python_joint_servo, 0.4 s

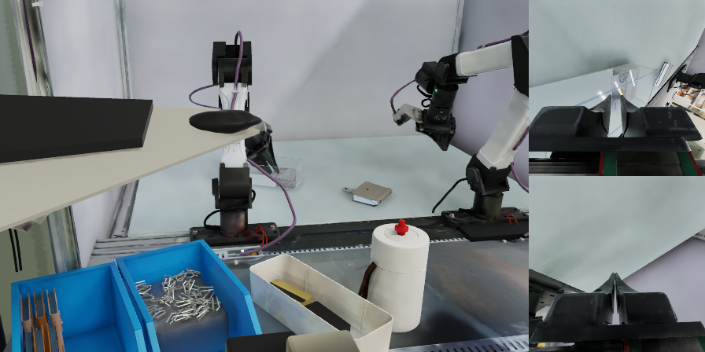R joints 14 66 49 -52 7 -58, 240 -301 124, 38 -4 -92, 87 -33 37, 0. L joints -7 119 80 -45 40 9, 348 158 38, 0 -66 -75, -31 -72 63, 15. Camera -1033 393 534, 93 -14 -35, -15 -99 0
right.servo_j([0.241, 1.152, 0.861, -0.911, 0.128, -1.012])
right.gripper.move(0.000)
left.servo_j([-0.117, 2.081, 1.395, -0.791, 0.707, 0.165])
left.gripper.move(0.015)

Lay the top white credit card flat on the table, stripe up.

left.servo_j([-0.118, 2.061, 1.429, -0.848, 0.704, 0.164])
left.gripper.move(0.003)
